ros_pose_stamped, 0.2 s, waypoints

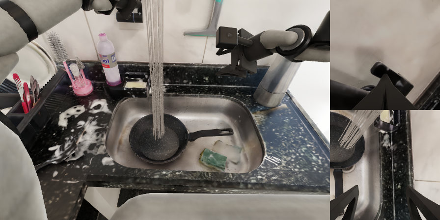R 502 -101 434, 51 52 -68, 82 -6 57, 62. L 725 164 533, 86 -37 -36, -51 -62 -60, 0. Base. Camera 65 60 682, 70 0 -72, 1 -100 1
right_pose: {position: {x: 0.5017, y: -0.1012, z: 0.4336}, orientation: {x: 0.607, y: 0.686, z: 0.400, w: 0.020}}
right_gripper: {position: 0.0618}
left_pose: {position: {x: 0.7248, y: 0.1639, z: 0.5330}, orientation: {x: -0.702, y: 0.430, z: -0.562, w: 0.080}}
left_gripper: {position: 0.0000}
base: {forward: 0.0000, left: 0.0000, turn_left: 0.000}

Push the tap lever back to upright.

right_pose: {position: {x: 0.4979, y: -0.1114, z: 0.3867}, orientation: {x: 0.630, y: 0.692, z: 0.353, w: -0.001}}
right_gripper: {position: 0.0622}
left_pose: {position: {x: 0.7021, y: 0.1593, z: 0.5397}, orientation: {x: -0.694, y: 0.435, z: -0.569, w: 0.074}}
base: {forward: 0.0001, left: 0.0000, turn_left: -0.003}
